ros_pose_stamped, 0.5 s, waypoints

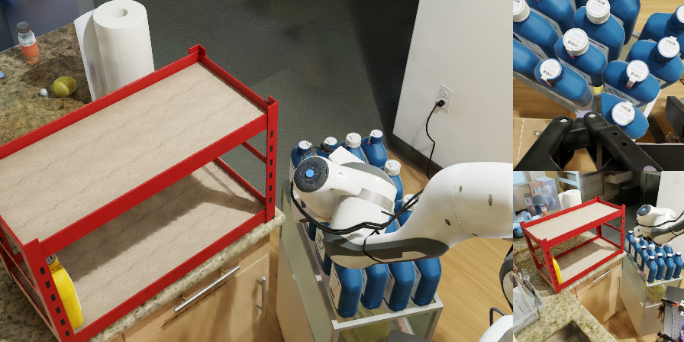R 314 -331 183, -21 -47 -86, -89 45 -3, 63. Camera 198 617 1315, 24 -65 -72, -94 -35 0
pose: {position: {x: 0.3139, y: -0.3312, z: 0.1832}, orientation: {x: 0.500, y: -0.824, z: 0.150, w: 0.219}}
gripper: {position: 0.0633}

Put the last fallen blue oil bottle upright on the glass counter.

pose: {position: {x: 0.3152, y: -0.3266, z: 0.1829}, orientation: {x: 0.513, y: -0.817, z: 0.145, w: 0.218}}
gripper: {position: 0.0631}
